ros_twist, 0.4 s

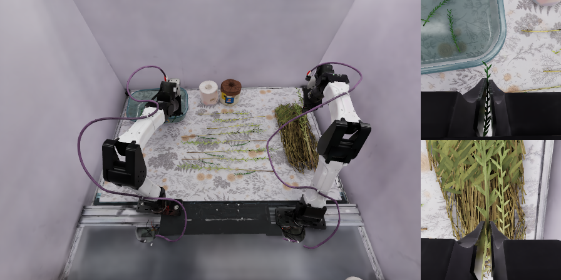R 479 -348 145, 40 -3 -91, -1 -100 2, 6. L 419 274 166, 74 6 -67, 6 -100 -2, 5. Camera -145 41 850, 51 7 -86, 9 -100 -3

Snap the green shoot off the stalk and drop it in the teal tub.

right_twist: {linear: {x: 0.006, y: -0.046, z: -0.117}, angular: {x: 0.00, y: 0.01, z: 0.02}}
right_gripper: {position: 0.000}
left_twist: {linear: {x: 0.193, y: 0.187, z: -0.052}, angular: {x: 0.00, y: 0.03, z: 0.20}}
left_gripper: {position: 0.000}
